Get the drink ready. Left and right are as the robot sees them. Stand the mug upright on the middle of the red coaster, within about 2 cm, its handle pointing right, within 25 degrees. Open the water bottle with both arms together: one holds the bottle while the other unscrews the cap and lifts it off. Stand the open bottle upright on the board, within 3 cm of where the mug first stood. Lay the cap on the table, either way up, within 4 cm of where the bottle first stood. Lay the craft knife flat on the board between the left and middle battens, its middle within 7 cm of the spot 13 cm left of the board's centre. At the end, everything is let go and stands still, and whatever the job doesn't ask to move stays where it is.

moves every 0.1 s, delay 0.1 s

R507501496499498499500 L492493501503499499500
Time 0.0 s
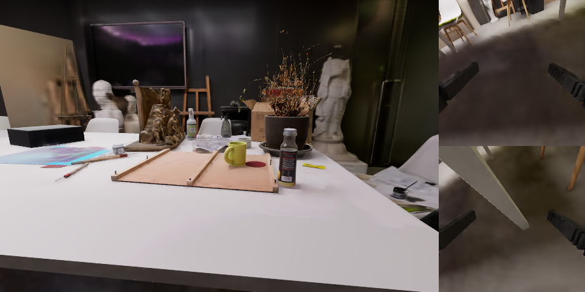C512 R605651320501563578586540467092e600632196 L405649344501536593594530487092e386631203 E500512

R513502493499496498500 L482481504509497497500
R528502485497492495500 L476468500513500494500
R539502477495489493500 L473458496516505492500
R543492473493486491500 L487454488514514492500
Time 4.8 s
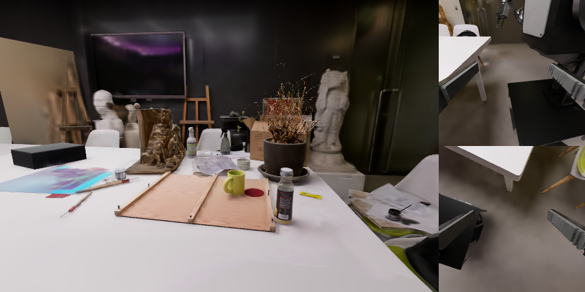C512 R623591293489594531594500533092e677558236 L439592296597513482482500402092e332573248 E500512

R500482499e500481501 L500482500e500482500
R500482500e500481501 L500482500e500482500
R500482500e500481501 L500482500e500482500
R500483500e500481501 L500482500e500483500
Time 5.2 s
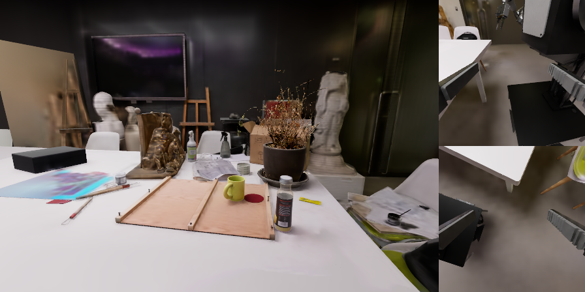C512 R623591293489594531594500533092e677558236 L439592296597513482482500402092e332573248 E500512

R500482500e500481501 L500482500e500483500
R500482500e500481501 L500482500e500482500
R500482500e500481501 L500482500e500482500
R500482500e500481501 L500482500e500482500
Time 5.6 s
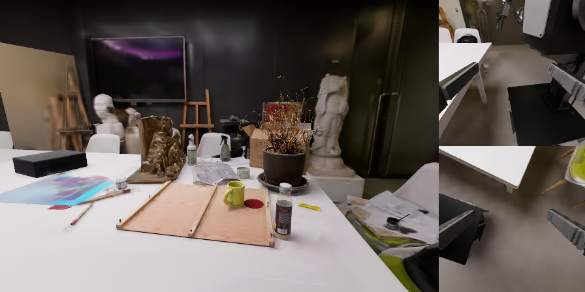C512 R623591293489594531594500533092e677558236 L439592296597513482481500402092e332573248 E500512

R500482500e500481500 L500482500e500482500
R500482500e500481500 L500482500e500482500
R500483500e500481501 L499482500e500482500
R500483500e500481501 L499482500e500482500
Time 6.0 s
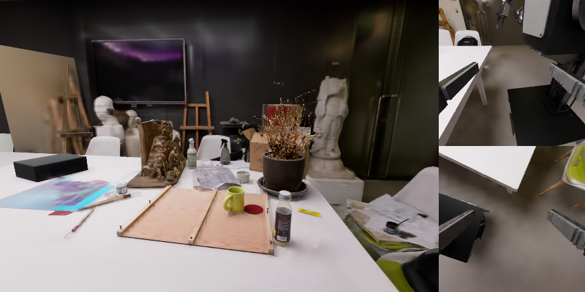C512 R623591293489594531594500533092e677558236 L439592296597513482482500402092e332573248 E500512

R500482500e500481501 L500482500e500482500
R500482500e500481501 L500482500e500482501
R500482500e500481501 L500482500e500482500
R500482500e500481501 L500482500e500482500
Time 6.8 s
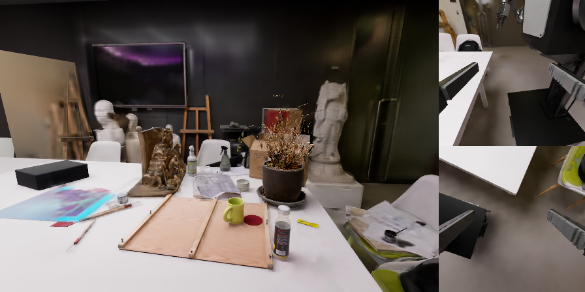C512 R623591293489594531594500533092e677558236 L439592296597513482482500402092e332573248 E500512

R500482500e500481501 L500482500e500482500
R500482500e500481501 L500482500e500482500
R500482500e500481501 L500482500e500482500
R500482500e500481501 L499482500e500482500
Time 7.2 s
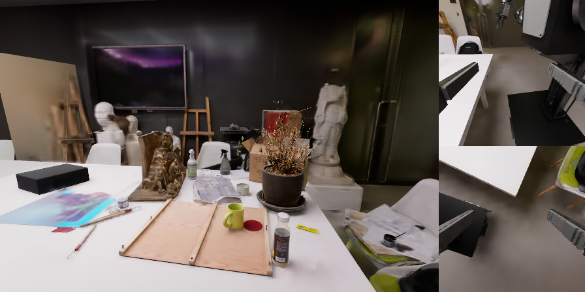C512 R623591293489594531594500533092e677558236 L439592296597513482481500402092e332573248 E500512

R499483500e500481501 L499482500e500483500
R499489500e500487501 L500488500e500489501
R500495500e500494501 L500495500e500495501
Re500498500 Le500498501
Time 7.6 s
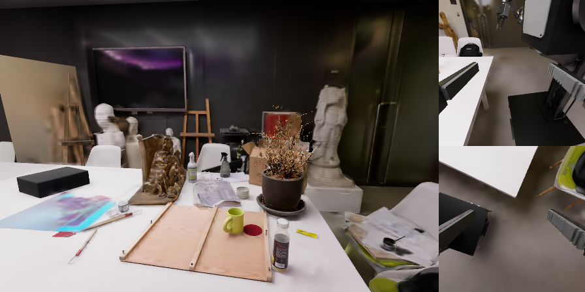C512 R623591293489594531594500533092e677557236 L439592296597513482482500402092e332573248 E500512

Re500498500 Le500499501
Re500498500 Le500499501
Re500499500 Le500499501
hold
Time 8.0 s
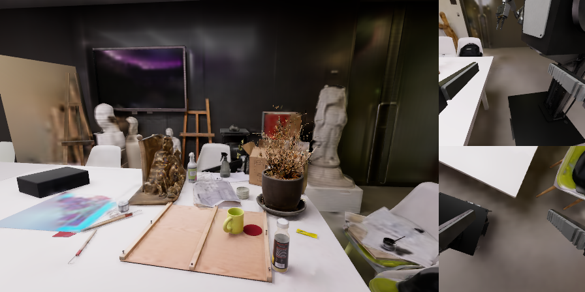C512 R623591293489594531594500533092e677557236 L439592296597513482482500402092e332573248 E500512

hold
hold
hold
E425667
E425667
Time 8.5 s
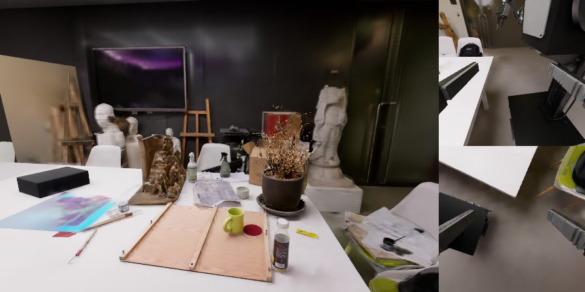C516 R619590301487594530592500540092e677557248 L435591290599513489489500401092e332572234 E498516

E468624
E497554
E499511
hold
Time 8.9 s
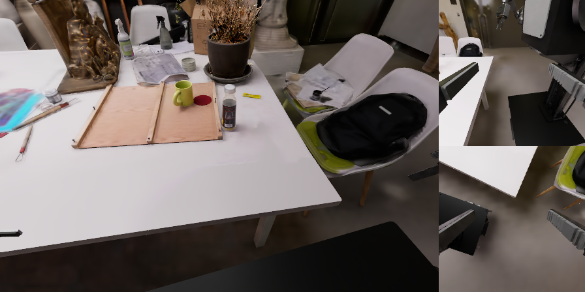C545 R606584315481594527583500556092e672550274 L427585271599513508508500400092e336566197 E485545

hold
B505501500
B510502501
B515502501
B518503501
B518503501
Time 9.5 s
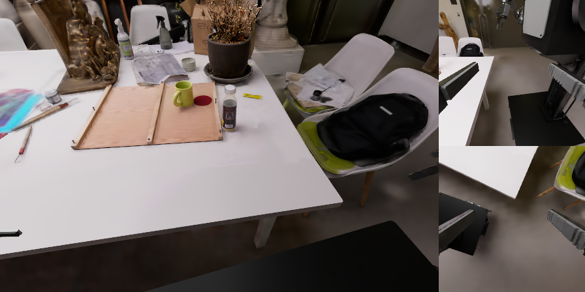C545 R606584315481594527583500556092e672550274 L427585271599513508508500400092e336566196 E485545

B518503502
B518503502
B518504502
B518504501
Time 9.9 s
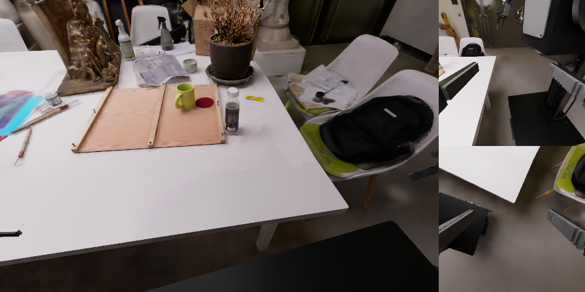C545 R606584315481594527583500556092e672550274 L427585271599513508508500400092e336566196 E485545

B518504501
B519503501
B519503502
B519503502
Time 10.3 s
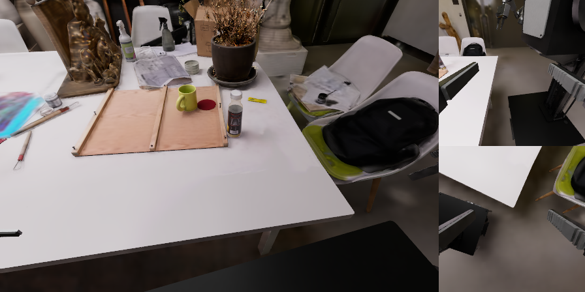C545 R606584315481594527583500556092e672550274 L427585271599513508508500400092e336566196 E485545

B518504502
B518504502
B518504501
B518503501
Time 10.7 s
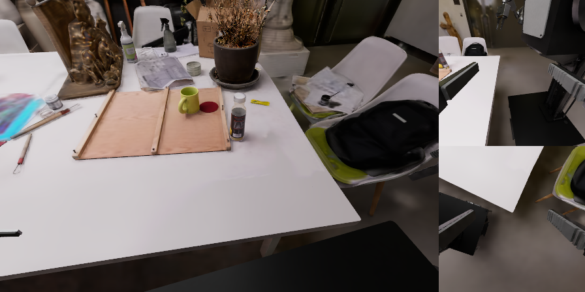C545 R606584315481594527583500556092e672550274 L427585271599513508508500400092e336566196 E485545

B518503501
B518503502
B518503502
B519504502
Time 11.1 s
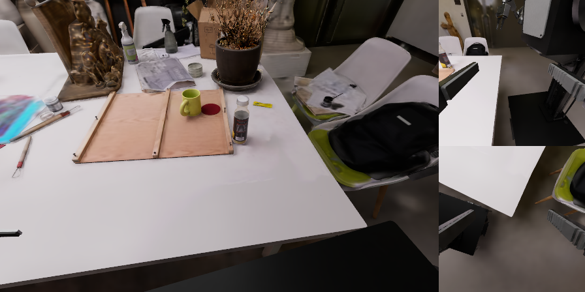C545 R606584315481594527583500556092e672550274 L427585271599513508508500400092e336566196 E485545

B519504502
B519504502
B518503501
B518503501
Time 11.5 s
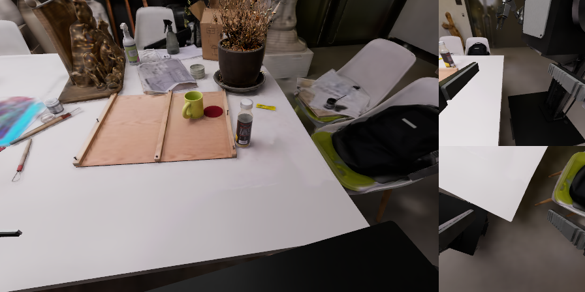C545 R606584315481594527583500556092e672550274 L427585271599513508508500400092e336566196 E485545

B518503501
B518503501
B518504502
B518504502
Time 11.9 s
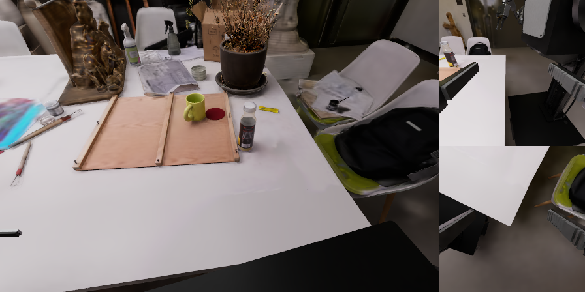C545 R606584315481594527583500556092e672550274 L427585271599513508508500400092e336566196 E485545

B518504502
B519503502
B519503501
B519503501
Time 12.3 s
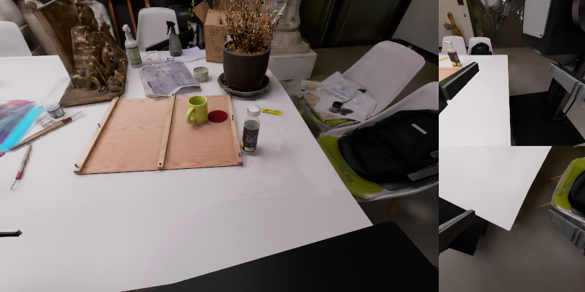C545 R606584315481594527583500556092e672550274 L427585271599513508508500400092e336566196 E485545

B518503502
B518504502
B518504502
B518504501
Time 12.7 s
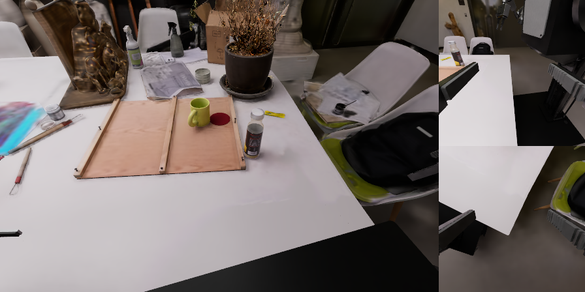C545 R606584315481594527583500556092e672550274 L427585271599513508508500400092e336566196 E485545

B518503501
B518503501
B518503502
B519503502
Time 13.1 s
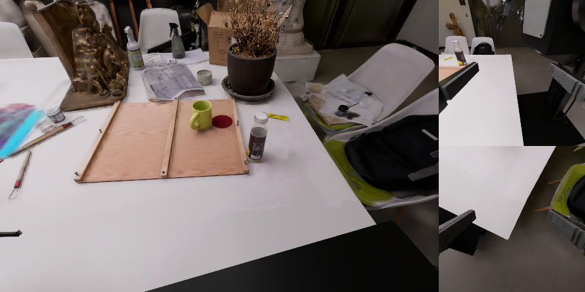C545 R606584315481594527583500556092e672550274 L427585271599513508508500400092e336566196 E485545

B519504502
B519504502
B518504501
B518503501
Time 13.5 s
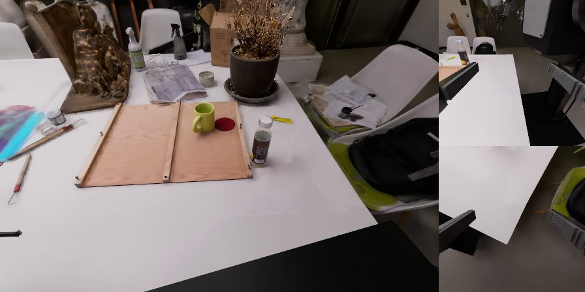C545 R606584315481594527583500556092e672550274 L427585271599513508508500400092e336566196 E485545

B518503501
B518503502
B518503502
B518504502
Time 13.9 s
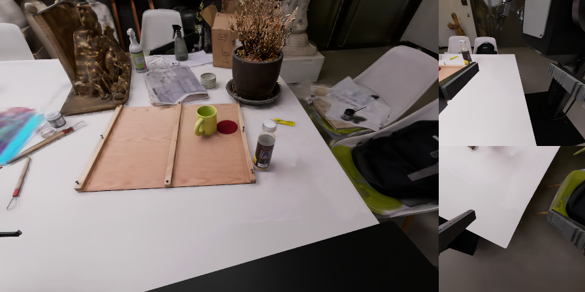C545 R606584315481594527583500556092e672550274 L427585271599513508508500400092e336566196 E485545

B518504502
B519504501
B519503501
B519503501
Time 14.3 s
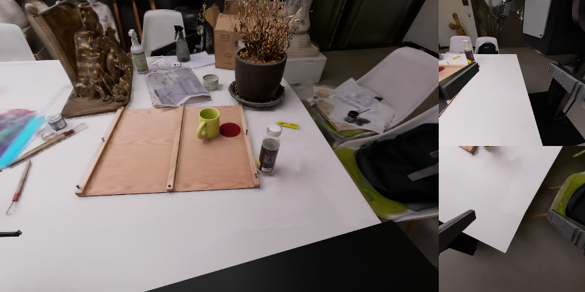C545 R606584315481594527583500556092e672550274 L427585271599513508508500400092e336566196 E485545

B518503502
B518503502
B518504502
B518504501
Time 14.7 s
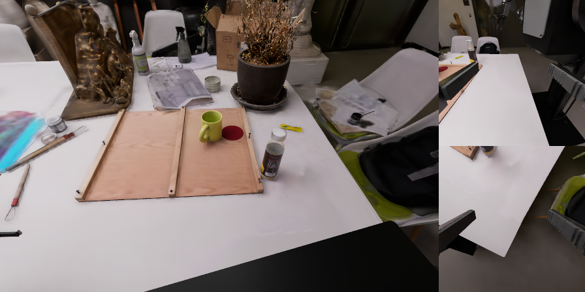C545 R606584315481594527583500556092e672550274 L427585271599513508508500400092e336566196 E485545

B518504501
B518503502
B518503502
B519503502
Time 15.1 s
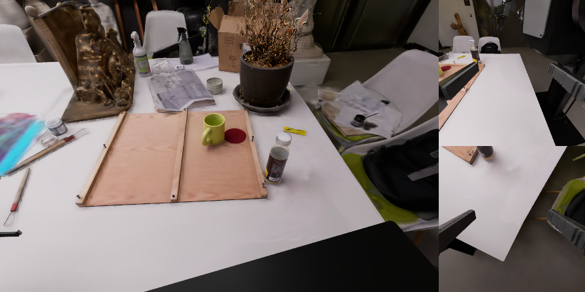C545 R606584315481594527583500556092e672550274 L427585271599513508508500400092e336566196 E485545

B519503502
B519504501
B518504501
B518504501
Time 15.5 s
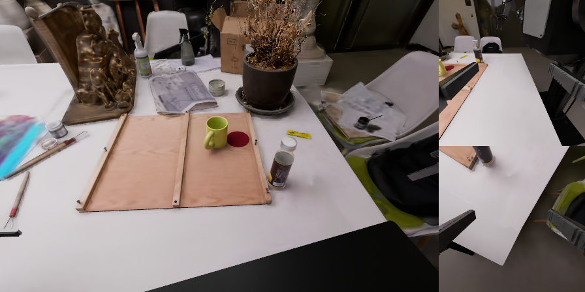C545 R606584315481594527583500556092e672550274 L427585271599513508508500400092e336566196 E485545

B518503502
B518503502
B518503502
B518503501
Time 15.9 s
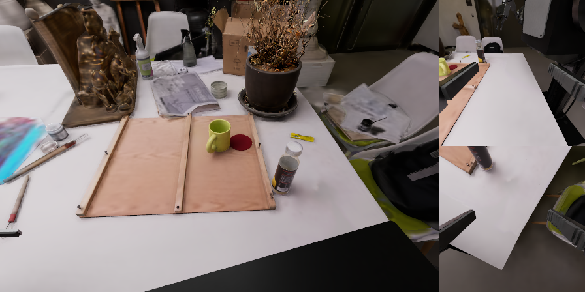C545 R606584315481594527583500556092e672550274 L427585271599513508508500400092e336566196 E485545

B519503501
B519504501
B519504502
B518504502
